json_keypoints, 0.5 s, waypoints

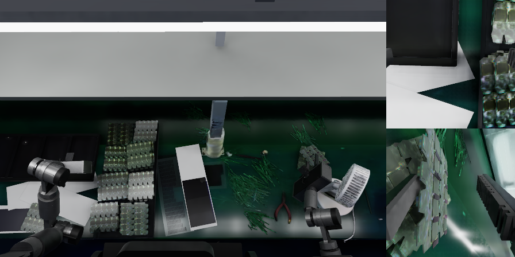R 452 -534 75, 84 -34 -42, 26 -42 87, 45. L 396 402 125, 31 -1 -95, 3 -100 2, 92. Camera 32 -43 1169, 46 0 -89, 0 -100 0
{"right": {"points": [351.1, -493.2, 125.1, 443.7, -520.4, 46.8, 460.5, -547.7, 102.9]}, "left": {"points": [358.1, 403.3, 238.6, 397.4, 346.3, 125.8, 394.1, 458.2, 123.7]}}

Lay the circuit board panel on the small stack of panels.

{"right": {"points": [345.2, -483.9, 117.6, 434.6, -505.9, 28.5, 457.9, -543.7, 106.1]}, "left": {"points": [357.2, 402.2, 236.8, 396.4, 345.3, 123.8, 393.0, 457.2, 121.8]}}
